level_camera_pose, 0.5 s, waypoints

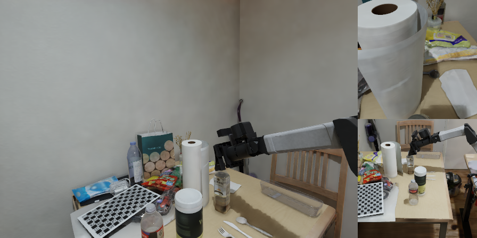R 172 319 705, -39 46 80, 90 0 44, 57. Camera 518, -1 14 99, 100 4 0
R543580426461546580590500544057

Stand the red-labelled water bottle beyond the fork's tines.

R548566412464547581591500541056
